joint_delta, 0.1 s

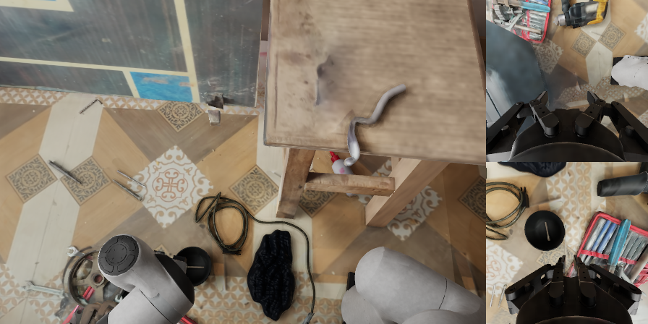R joints 70 38 -64 -128 53 132 101, 521 -223 89, -2 4 -100, -7 100 4, 19. L joints -1 -42 -1 -153 1 114 45, 335 271 327, 4 2 -100, -100 5 -3, 85. Camera 301 -171 1057, 9 -39 -92, -98 -22 0

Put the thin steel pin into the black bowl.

R488526512510507516507500
